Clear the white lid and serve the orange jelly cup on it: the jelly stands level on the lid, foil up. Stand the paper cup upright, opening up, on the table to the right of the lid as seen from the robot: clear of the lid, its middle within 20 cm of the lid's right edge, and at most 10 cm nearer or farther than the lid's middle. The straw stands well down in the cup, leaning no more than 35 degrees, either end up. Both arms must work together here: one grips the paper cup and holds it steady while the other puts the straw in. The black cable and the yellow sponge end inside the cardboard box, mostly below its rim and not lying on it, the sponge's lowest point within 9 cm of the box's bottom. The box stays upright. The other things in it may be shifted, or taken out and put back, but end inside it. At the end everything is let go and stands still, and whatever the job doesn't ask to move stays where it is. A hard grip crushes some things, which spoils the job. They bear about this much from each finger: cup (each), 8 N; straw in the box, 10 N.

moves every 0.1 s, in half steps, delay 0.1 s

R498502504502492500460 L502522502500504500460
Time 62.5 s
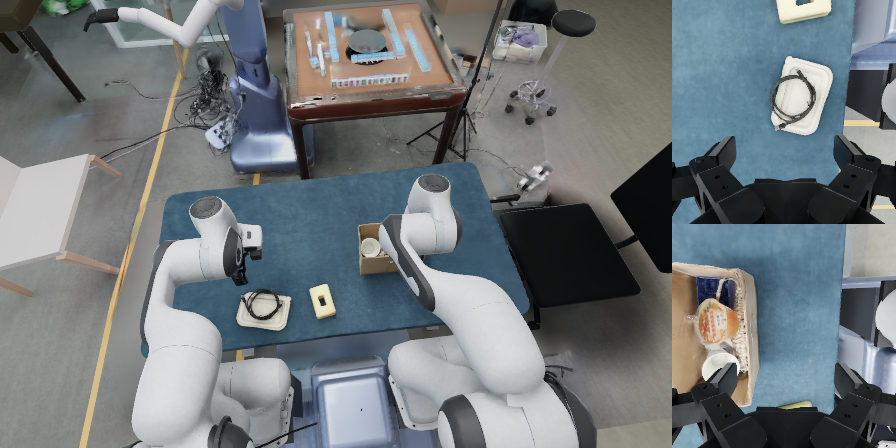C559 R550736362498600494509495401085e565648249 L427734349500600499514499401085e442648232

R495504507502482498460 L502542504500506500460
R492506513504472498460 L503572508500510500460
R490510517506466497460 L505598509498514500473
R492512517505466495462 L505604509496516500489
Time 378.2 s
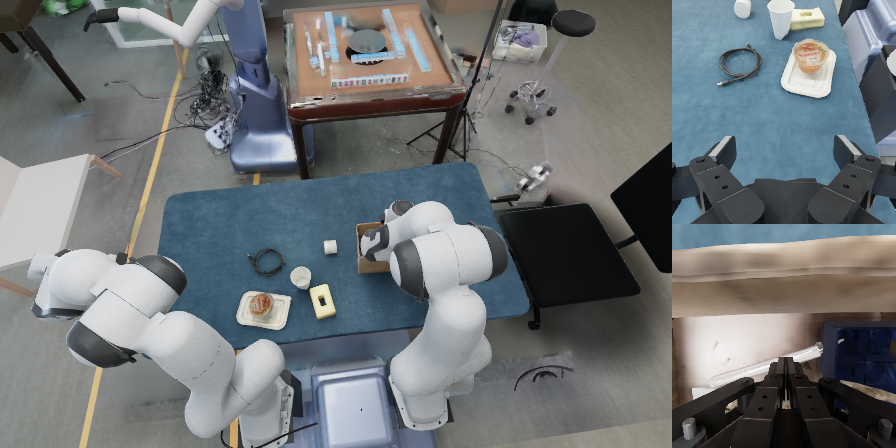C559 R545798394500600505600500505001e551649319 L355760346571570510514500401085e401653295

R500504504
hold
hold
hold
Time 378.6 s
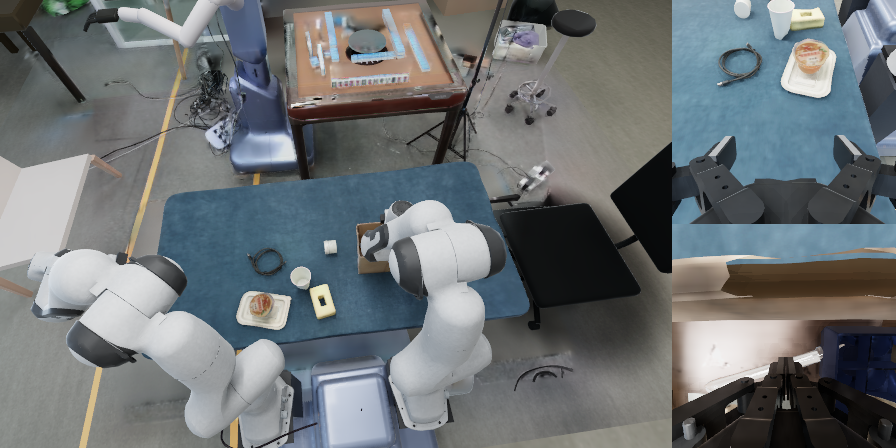C559 R545799395500600505600500506001e551649320 L355760346571570510514500401085e401653295

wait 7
R500502496
R500504496
R500508496
R500510496
R500514496
R501518494
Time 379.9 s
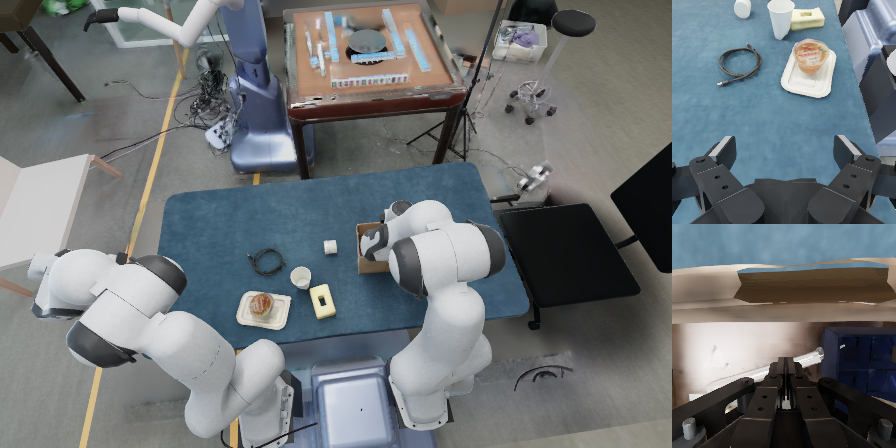C559 R545799395499600505600500505001e551650320 L355760346571570510514500401085e401653295

R503518494
R503516494
R504512496
R504510496
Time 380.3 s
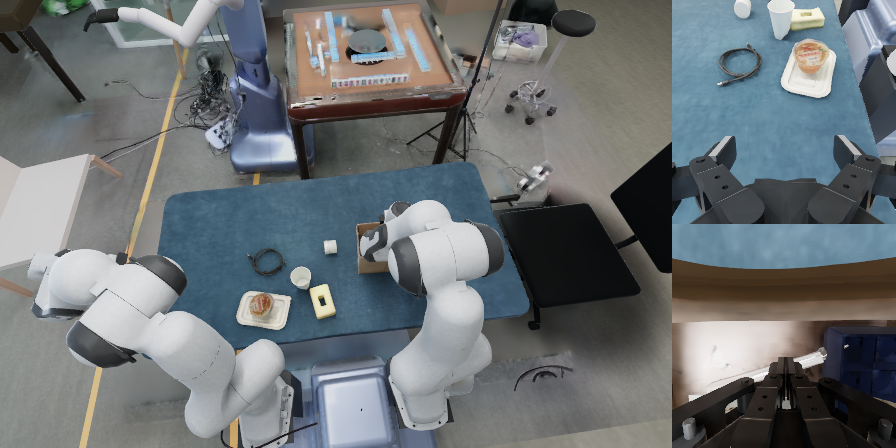C559 R545800395499600505600500505001e551650321 L355760346571570510514500401085e401653295

R504508496
R504508498
R502508496
R502508498
R500504498
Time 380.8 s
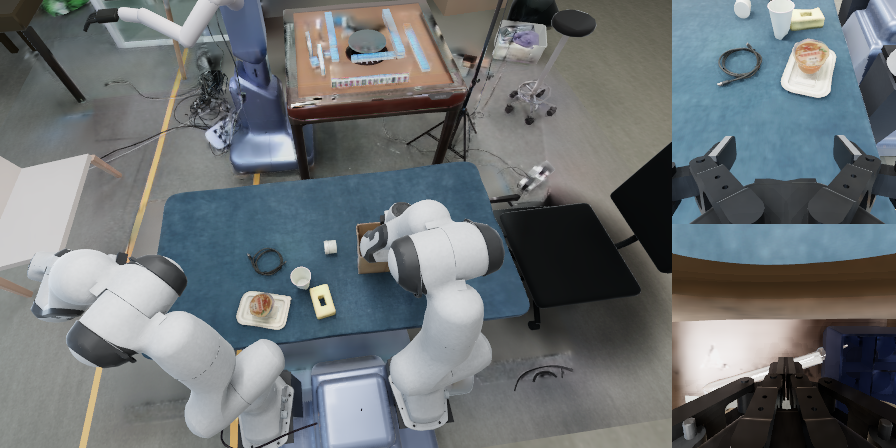C559 R545801395500600505600500506001e551650321 L355760346571570510514500401085e401653295

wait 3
R500502500
R498504502
R497504506
R497504508502500500499
R497502510
R495502511504500500499
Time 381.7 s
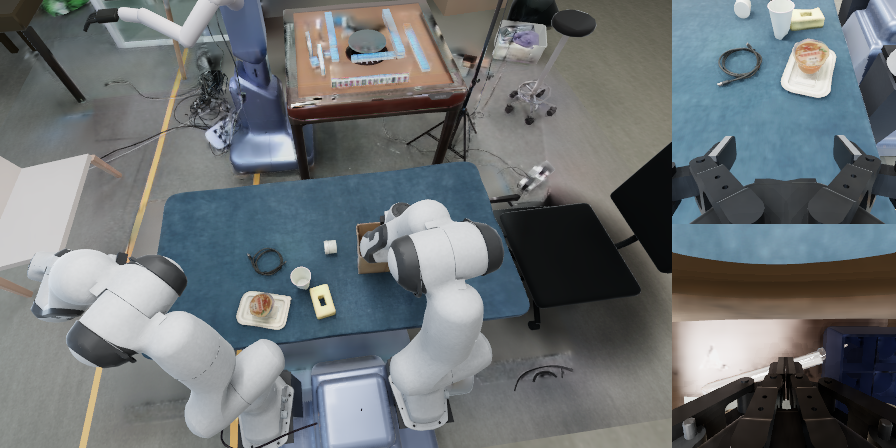C559 R545801395499600506600500506001e551650322 L355760346571570510514500401085e401653295

R495504511506500499499
R494504513
R497504510
R497504508504500500499
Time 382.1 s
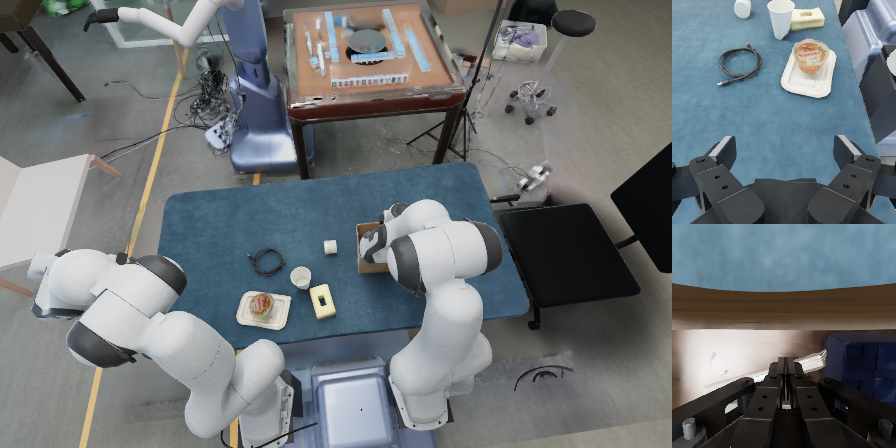C559 R545801397499600509600500506001e550651322 L355760346571570510514500401085e401653295

R497504510
R495504509504500500499
R497504510
R497504510504500498499
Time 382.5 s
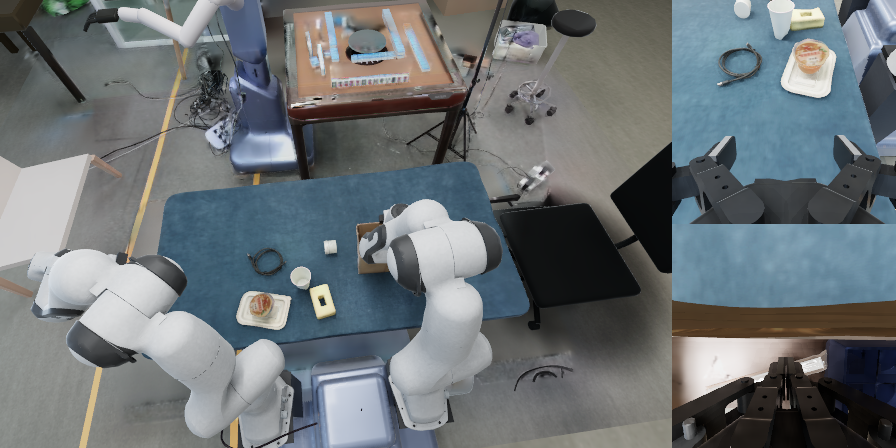C559 R544801398499599511600500506001e550651323 L355760346571570510514500401085e401653295

R497504508
R497504506
R498504502
R498504502
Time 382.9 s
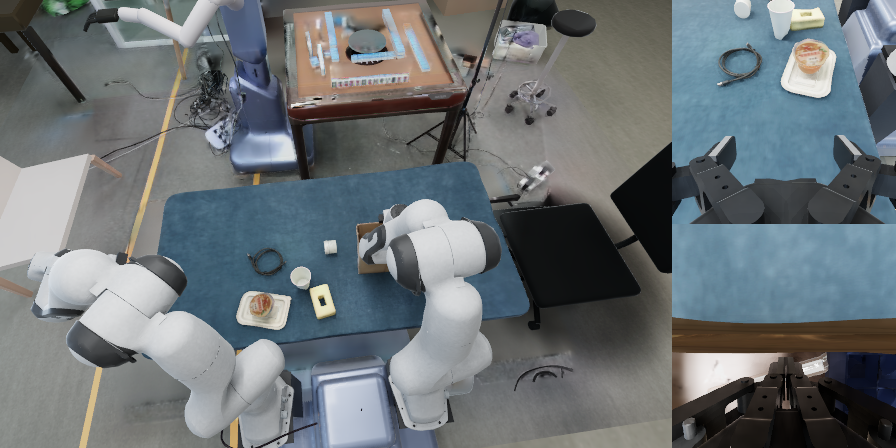C559 R544801398499599512600500506001e550651323 L355760346571570510514500401085e401653295

R498504502
R498504502
hold
hold
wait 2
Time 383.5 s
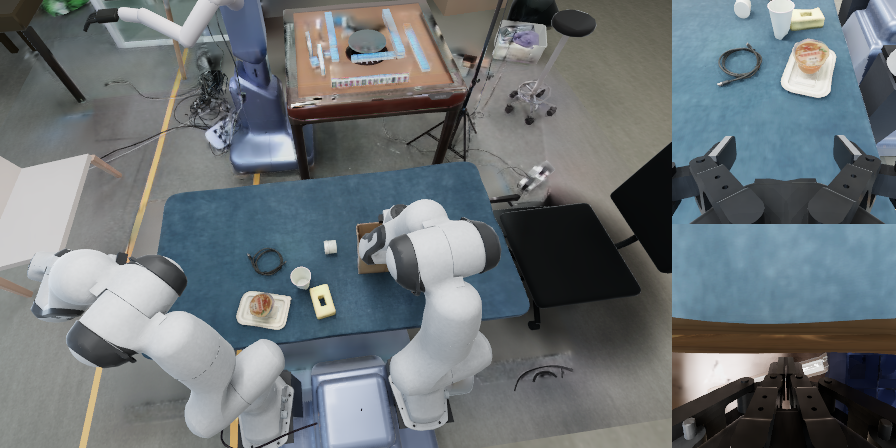C559 R544801398499599512600500506001e550651323 L355760346571570510514500401085e401653295

hold
hold
hold
R500496500498502500499
R500490498496500500499
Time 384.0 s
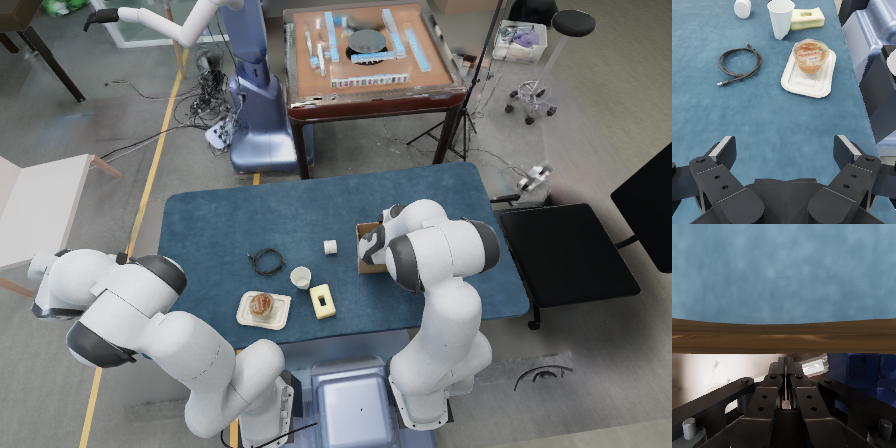C559 R544801398500599512600500506001e550651323 L355760346571570510514500401085e401653295

R501490494494500499499
R503488490490500501499
R506488487488500501499
R506488481488500501499
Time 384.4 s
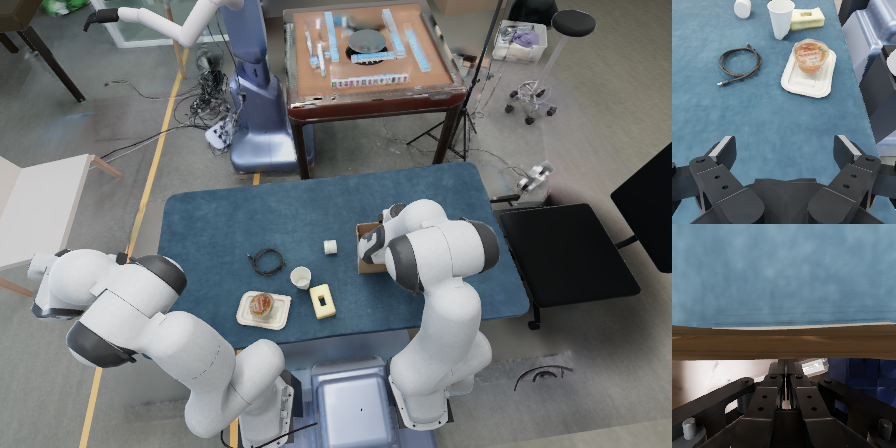C559 R544801398500599510600500505001e549651323 L355760346571570510514500401085e401653295

R509488477488500501499
R511488475488500499499
R509488475490498499499
R509488475490498499499
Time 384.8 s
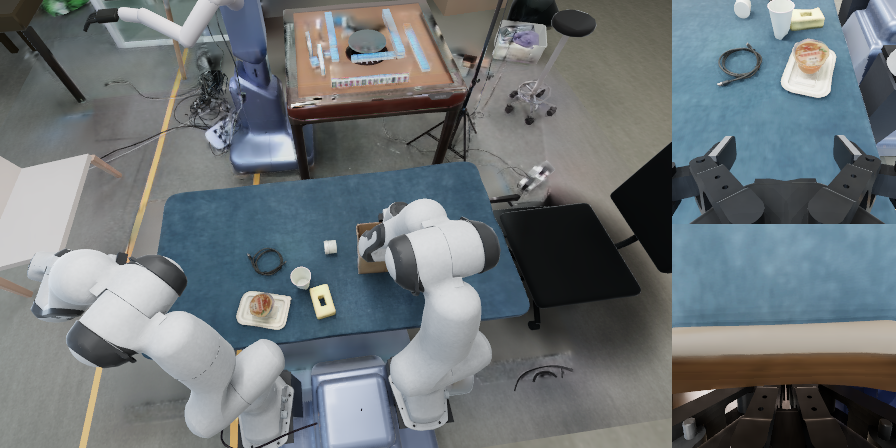C559 R544801398500600508600500505001e550651323 L355760346571570510514500401085e401653295

R509488475492498499499
R509488477492498501499
R509488477492500501499
R509488477492500501499
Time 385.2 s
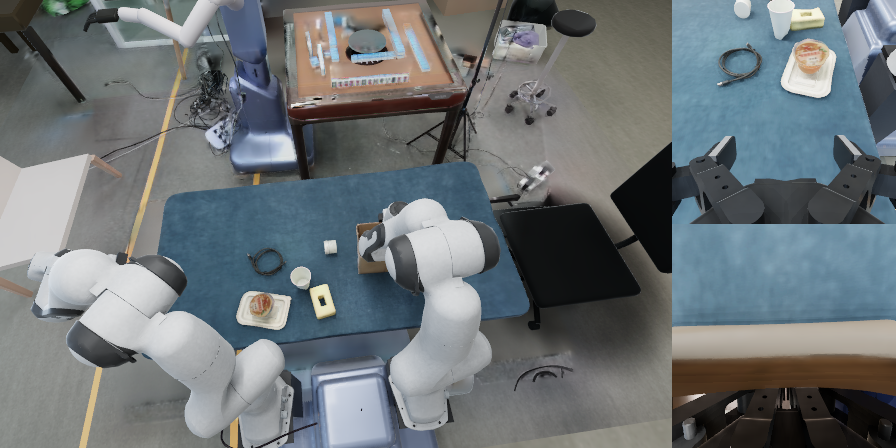C559 R544801398500600507600500505001e550651323 L355760346571570510514500401085e401653295

R509490479494498499499
R505488489
R505490493
R502490500
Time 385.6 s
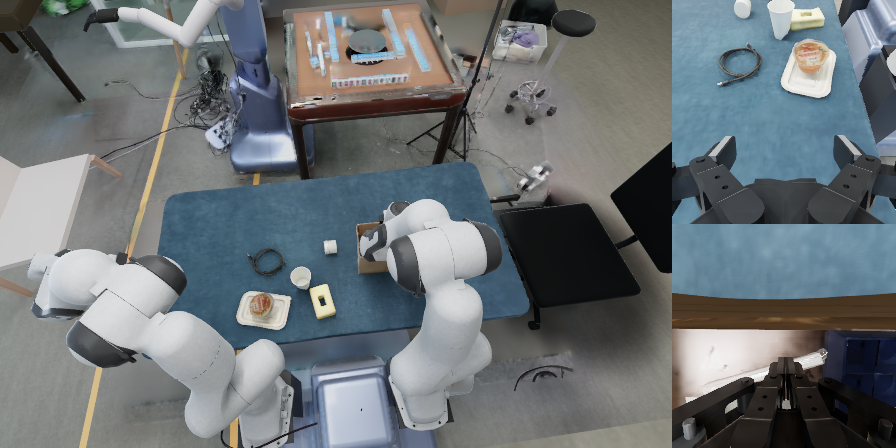C559 R545801394500600504600499506001e550650322 L355760346571570510514500401085e401653295

R501490506
R499490508
R499494508
R497496506
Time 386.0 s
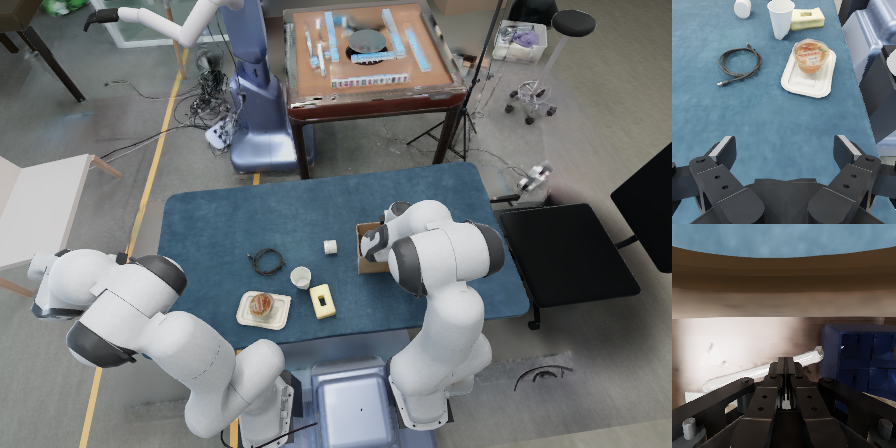C559 R545800395500600504600500506001e551650321 L355760346571570510514500401085e401653295

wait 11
R500506500
R500512500
R500514500
R500518502
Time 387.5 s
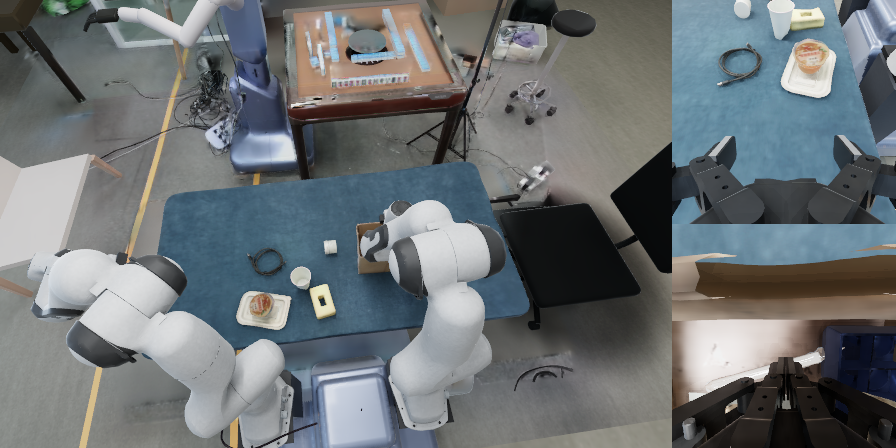C559 R545799395500600505600500506001e551650320 L355760346571570510514500401085e401653295

R499518506
R499516512502502500499
R496514516
R494512519
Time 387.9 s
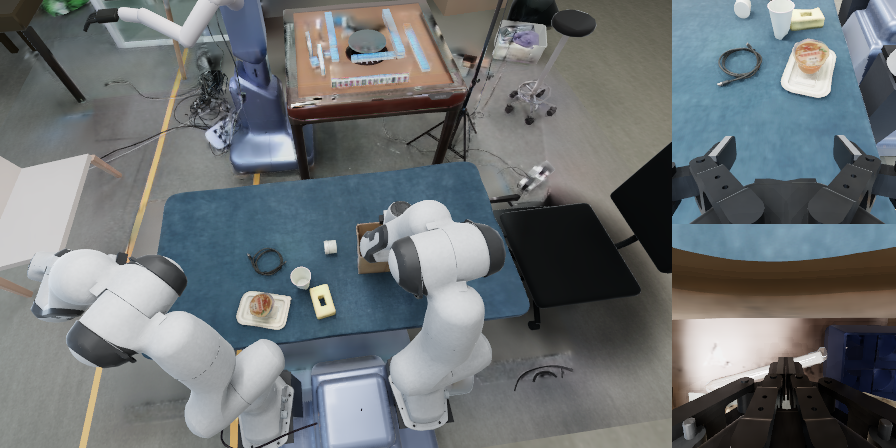C559 R545800395500600505600500506001e551650321 L355760346571570510514500401085e401653295

R490512519
R488512519
R486512515
R484512512
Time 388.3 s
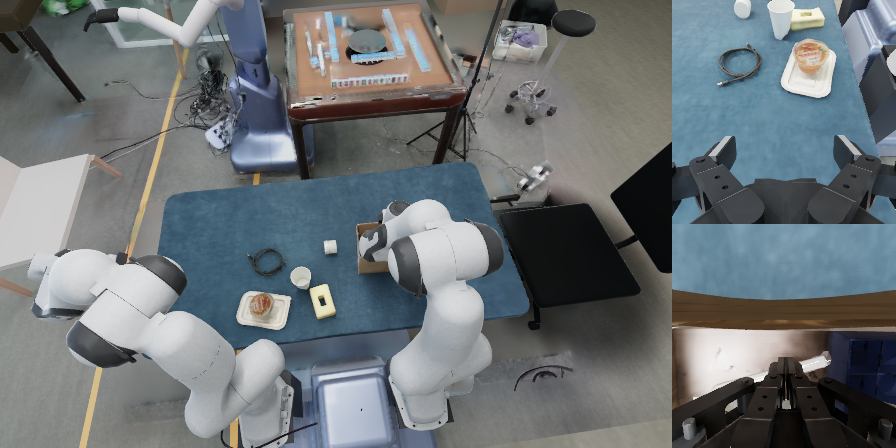C559 R543800396500600505600500506001e551650321 L355760346571570510514500401085e401653295

R483512510
R481512508
R481512506
R479512506
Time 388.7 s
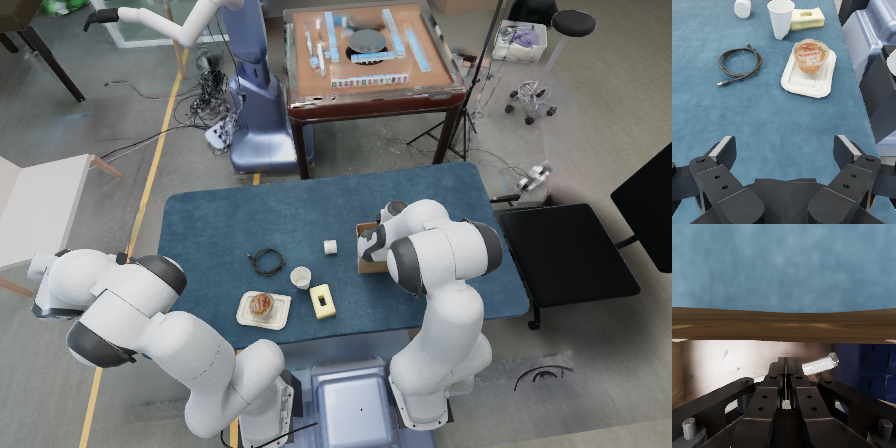C559 R541800396499600505600500505001e550650321 L355760346571570510514500401085e401653295

R481512506
R481512506
R485512506
R491512507
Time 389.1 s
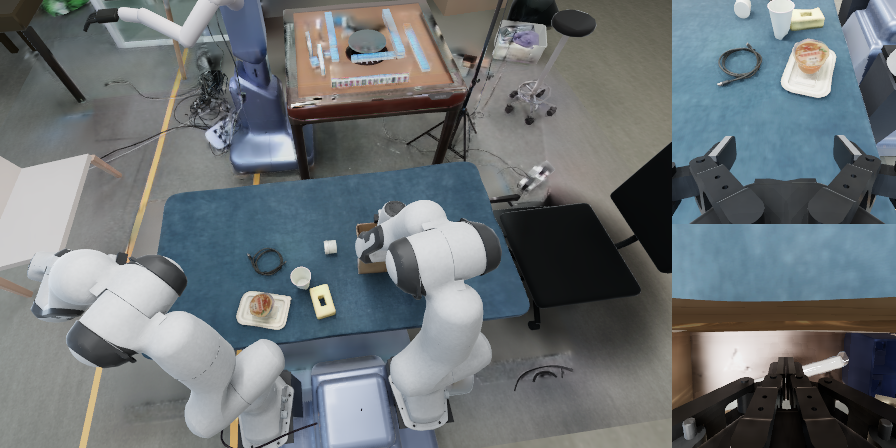C559 R539800395499600505600500505001e549650321 L355760346571570510514500401085e401653295

R495512507
R497512510
R497512510
R497512510
R497512508
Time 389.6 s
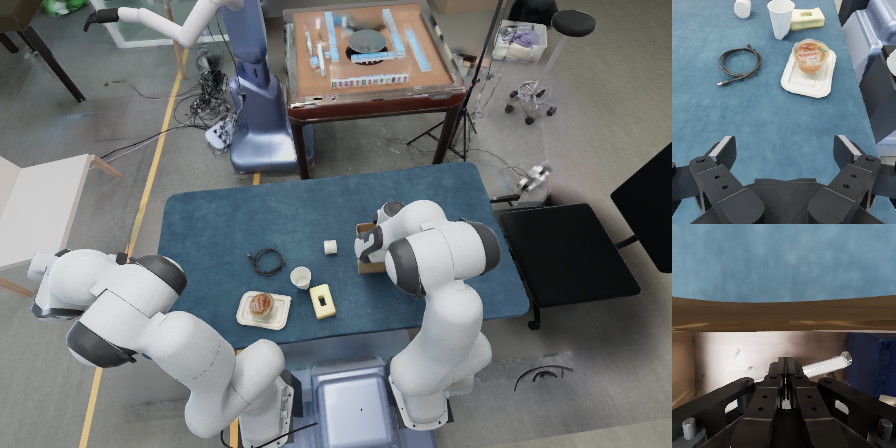C559 R539800396499600505600500505001e549650322 L355760346571570510514500401085e401653295

R497510508
R500506504
hold
R504498500
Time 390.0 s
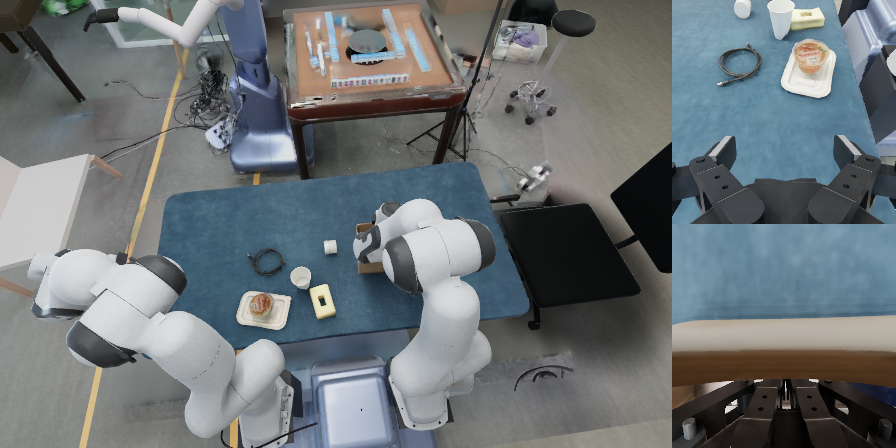C559 R538802396500600505600500506001e548651323 L355760346571570510514500401085e401653295

R504494500
R502494500
R500496498
R498496498
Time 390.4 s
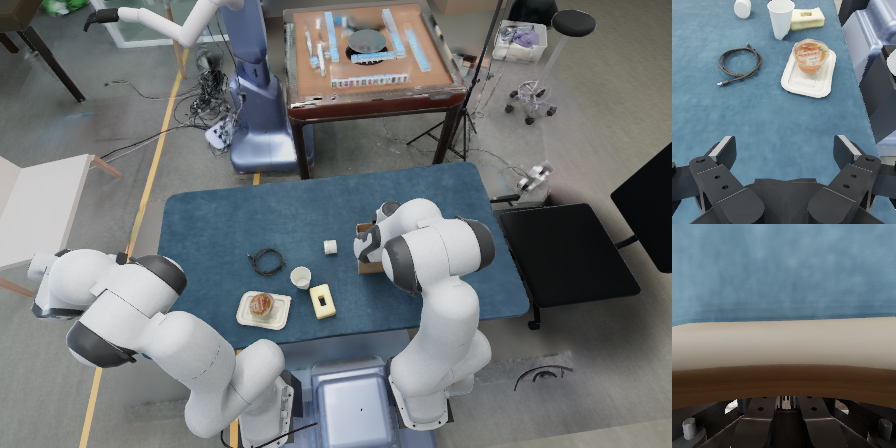C559 R538802397500600505600499505001e548651323 L355760346571570510514500401085e401653295

R498496496
R498496496
R498496496
R498496496
R500490498
R500482498
R502474496504500500499
R507468495
R509466489506500501499
R512466485506500501499
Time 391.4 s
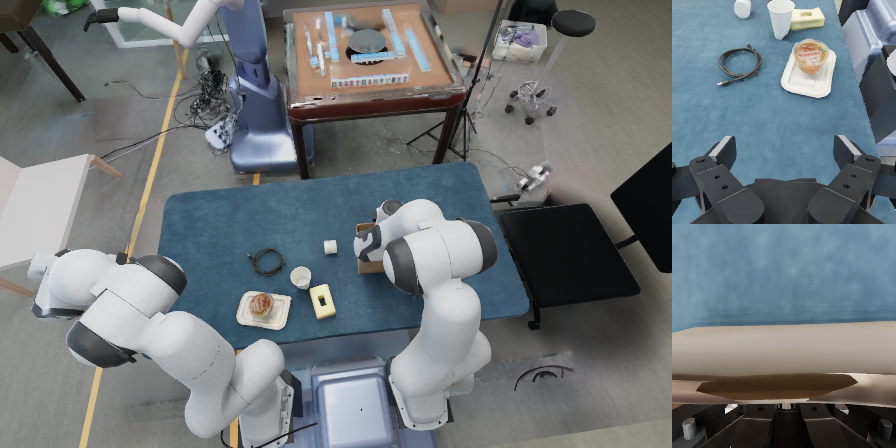C559 R538799398500600508600500505001e549650321 L355760346571570510514500401085e401653295

R512468483506498501499
R514470484508498499499
R510478485506498499499
R508486487
